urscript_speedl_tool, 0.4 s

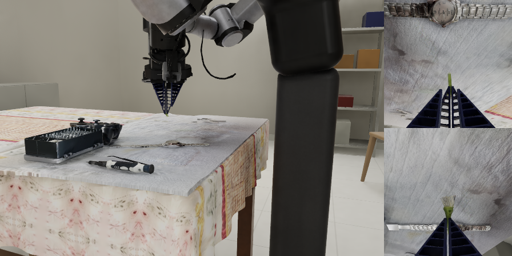R -73 118 909, 1 98 -17, 99 1 15, 5. L -67 93 877, -3 96 26, -99 0 -14, 23. Camera 196, 0 18 98, 100 0 0

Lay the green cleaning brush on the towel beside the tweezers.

speedl(in_tool([0.000, 0.000, 0.000, 0.00, 0.00, 0.00]), a=5) # right
rq_move(255) # right
speedl(in_tool([-0.002, 0.002, 0.055, 0.00, 0.00, 0.00]), a=5) # left
rq_move(198) # left
